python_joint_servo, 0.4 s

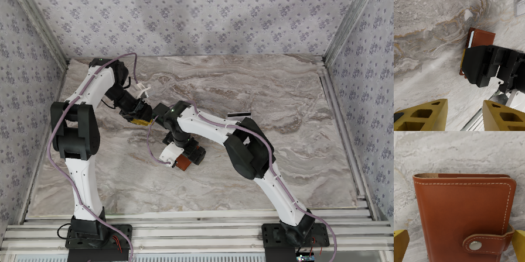R joints 51 135 111 -68 0 -92, 284 41 27, -2 -3 -100, 60 80 -4, 92. L joints -8 124 105 -86 38 22, 351 162 125, -27 -59 -76, -30 -70 64, 28. Camera -166 -7 970, 50 0 -87, 0 -100 -1
right.servo_j([0.887, 2.359, 1.943, -1.190, 0.004, -1.601])
right.gripper.move(0.092)
left.servo_j([-0.136, 2.159, 1.830, -1.497, 0.662, 0.379])
left.gripper.move(0.028)

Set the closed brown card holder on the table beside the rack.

right.servo_j([0.883, 2.375, 1.931, -1.137, 0.001, -1.602])
right.gripper.move(0.093)
